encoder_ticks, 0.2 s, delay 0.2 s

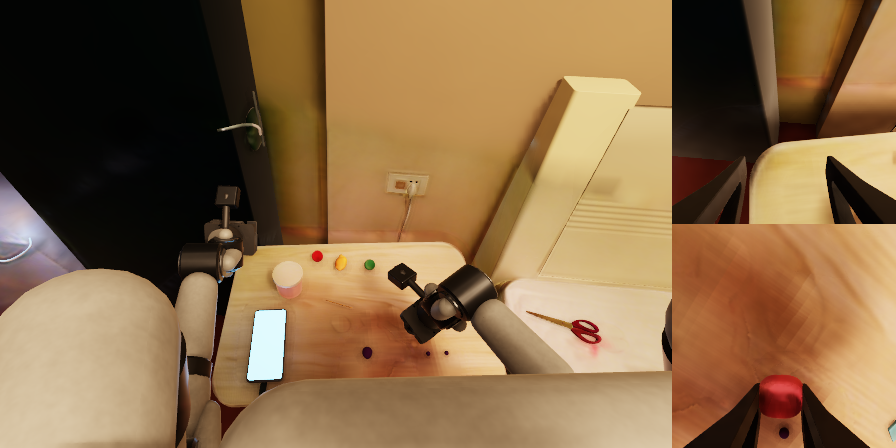R joints 14 30 -25 -128 -6 80 -19, 387 -112 50, 23 17 -96, 58 -82 -1, 24. L joints 12 14 7 -113 6 43 -10, 586 262 136, 82 -6 -58, -7 -100 0, 50. Torso joints 640. Base. Camera 62 61 702, 69 -2 -72, -2 -100 0
2206,2392,1760,589,1982,2955,1833,24,2185,2211,2124,767,2114,2533,1929,50,640,0,0,2048

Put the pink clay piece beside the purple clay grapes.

2183,2380,1777,615,1989,2965,1835,17,2185,2211,2124,767,2114,2533,1929,50,640,0,0,2048
